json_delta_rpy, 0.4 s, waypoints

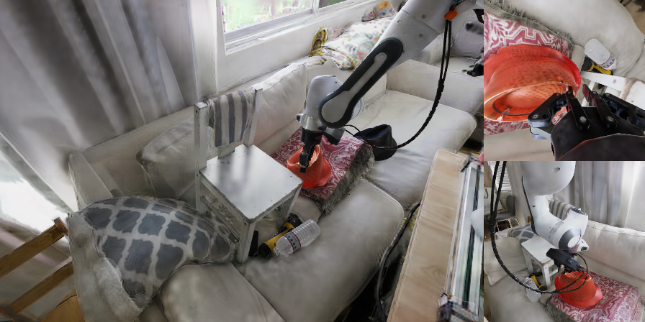R 514 -102 234, -6 28 -96, -14 95 28, 29. Camera 272 534 900, 48 -54 -69, -78 -62 -6

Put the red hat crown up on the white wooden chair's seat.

{"arm": {"position": {"x": 4.9, "y": -2.8, "z": -13.6}, "rotation": {"roll": -1.1, "pitch": -1.3, "yaw": -0.1}}}
